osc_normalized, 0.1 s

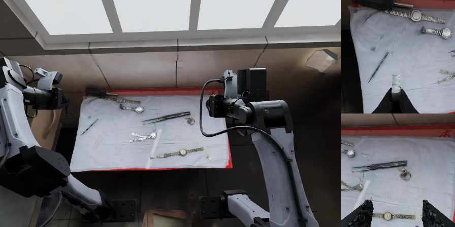R 310 -173 276, 55 27 -79, 10 -96 -26, 49. L 366 363 229, 35 -24 -91, -10 -97 21, 6. Camera 7 -25 821, 45 0 -89, -3 -100 -2

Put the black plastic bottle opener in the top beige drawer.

[-0.003, -0.027, 0.011, -0.020, 0.003, -0.005, -0.06, -0.002, 0.166, 0.007, 0.100, 0.011, 0.039, 1.00]
